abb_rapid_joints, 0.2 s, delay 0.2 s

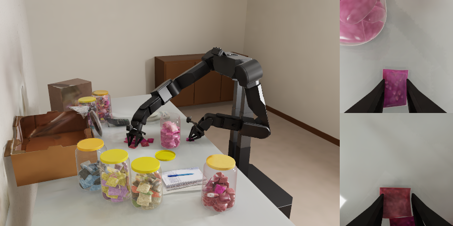R joints -61 0 77 -27 -59 15 36, 637 24 13, 39 39 -83, 71 -71 0, 41. L joints -17 -2 -25 116 -6 2 -59, 280 51 13, 60 -24 -77, -37 -93 0, 31. Camera 981 1630 809, -32 -88 -34, -94 34 0
T_ROB_R: MoveAbsJ [-61.1,-0.3,76.6,-27.0,-59.0,15.5,35.9], vmax, fine, tool0;
T_ROB_R: g_MoveTo 40.8;
T_ROB_L: MoveAbsJ [-17.3,-2.4,-25.1,116.0,-5.5,2.1,-59.5], vmax, fine, tool0;
T_ROB_L: g_MoveTo 30.6;

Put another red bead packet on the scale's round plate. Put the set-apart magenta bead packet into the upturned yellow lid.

T_ROB_R: MoveAbsJ [-60.6,12.2,73.2,-55.1,-60.9,-1.0,48.2], vmax, fine, tool0;
T_ROB_R: g_MoveTo 30.6;
T_ROB_L: MoveAbsJ [-14.6,-5.0,-23.4,125.4,-1.7,0.3,-69.4], vmax, fine, tool0;
T_ROB_L: g_MoveTo 20.2;
